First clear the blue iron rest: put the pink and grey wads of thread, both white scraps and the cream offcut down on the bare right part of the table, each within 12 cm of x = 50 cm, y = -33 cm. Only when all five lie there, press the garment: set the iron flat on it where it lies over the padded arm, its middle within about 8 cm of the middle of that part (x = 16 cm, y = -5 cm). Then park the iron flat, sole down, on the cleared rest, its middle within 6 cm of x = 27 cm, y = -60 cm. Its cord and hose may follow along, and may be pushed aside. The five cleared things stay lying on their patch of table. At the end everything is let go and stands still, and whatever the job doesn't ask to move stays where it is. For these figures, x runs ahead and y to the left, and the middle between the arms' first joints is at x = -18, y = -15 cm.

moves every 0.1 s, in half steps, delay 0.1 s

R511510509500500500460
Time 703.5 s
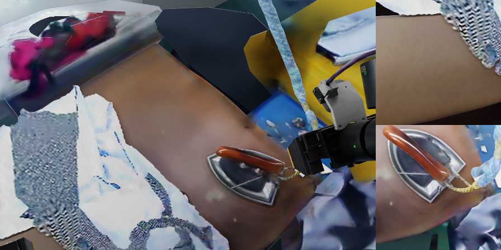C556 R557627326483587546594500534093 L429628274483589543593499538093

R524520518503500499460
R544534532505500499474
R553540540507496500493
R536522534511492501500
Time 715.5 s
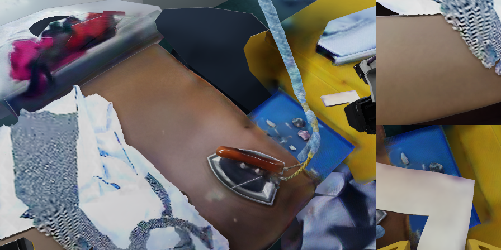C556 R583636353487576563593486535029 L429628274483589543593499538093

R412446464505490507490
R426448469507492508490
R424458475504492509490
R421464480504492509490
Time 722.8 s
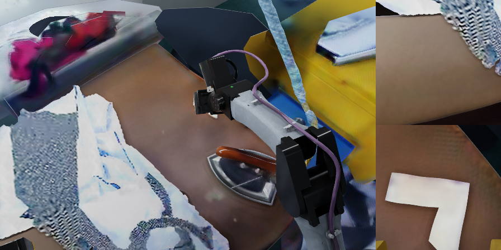C556 R516687399491580560599501514056 L429628274483589543593499538093

R521358399493478496500
R522366393493476496500
R525374388494476494500
R527378384494476494500
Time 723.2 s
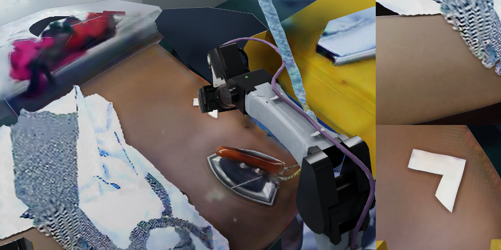C556 R518671387486582555597502522056 L429628274483589543593499538093

R533380381494476494500
R537380378496476495500
R552382380496478495500
R567384382498482496500
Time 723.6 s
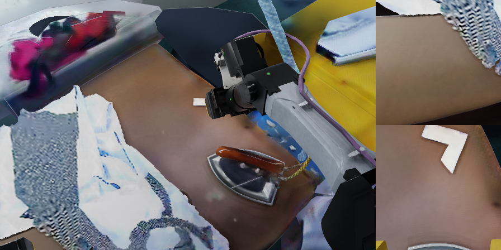C556 R522657372482584550595502531056 L429628274483589543593499538093

R593388394500486496500
R611394402501490494500
R611412423504492493500
R601428440506492494500
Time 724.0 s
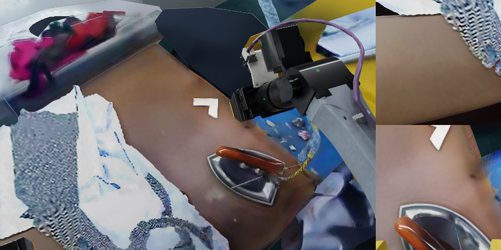C556 R535643361481585550594502534056 L429628274483589543593499538093

R581442452505492496500
R577450466506492494500
R578448473509492496500
R566442478512492495500
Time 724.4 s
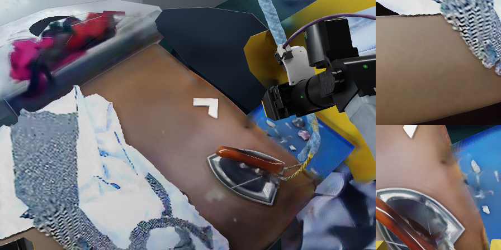C556 R550640359483586549595500532056 L429628274483589543593499538093

R567436488516494496500
R565432496519492495500
R560436500518494497500
R565448507516494496500
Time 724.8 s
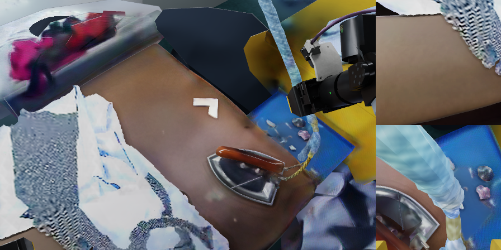C556 R563637361485584552595498531056 L429628274483589543593499538093

R563464515515492495500
R564478521512492495500
R565490528510492494500
R561494535512490495500
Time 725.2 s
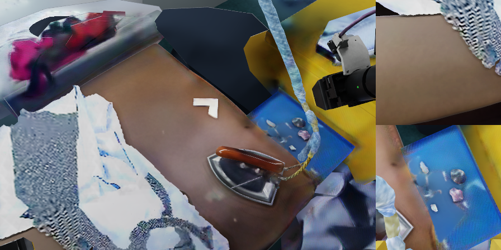C556 R577637365487584553596497528056 L429628274483589543593499538093

R561492539516488496500
R542482531517488494500
R535490531519486495500
R530500533516484496500
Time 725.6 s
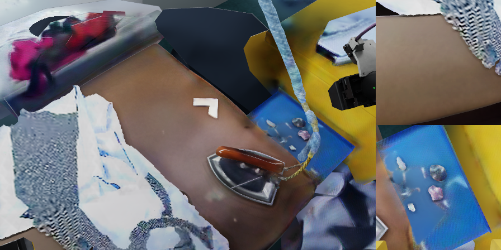C556 R586643369487584552596497529056 L429628274483589543593499538093

R536518537515484497500
R530518529511486497500
R519532523508484498500
R507542520506482497500
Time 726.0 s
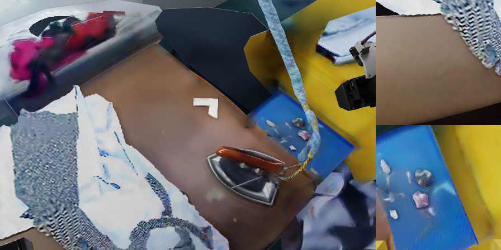C556 R592649373485583553595497532056 L429628274483589543593499538093

R505558519505480499500
R506544517505482499500
R497544514504480498500
R486544513504478498500
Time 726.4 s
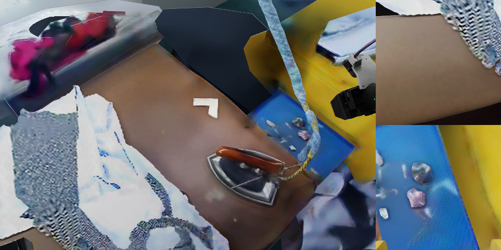C556 R593660375481585549592499538056 L429628274483589543593499538093

R477556512501474498500
R476546509501478498500
R468548507501476498500
R458544506501474498500
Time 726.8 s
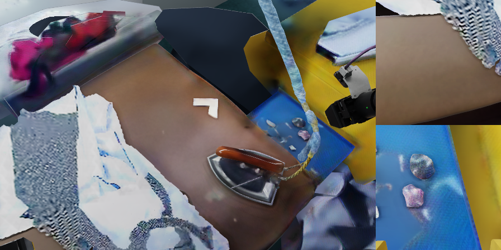C556 R593672376477587544589501545056 L429628274483589543593499538093

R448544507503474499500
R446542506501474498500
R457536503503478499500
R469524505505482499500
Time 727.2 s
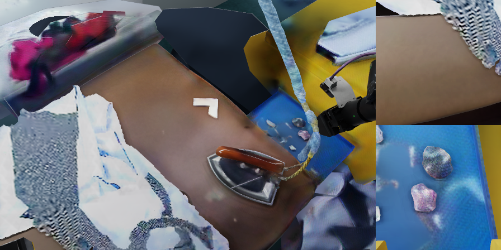C556 R588681377474588540586502552056 L429628274483589543593499538093

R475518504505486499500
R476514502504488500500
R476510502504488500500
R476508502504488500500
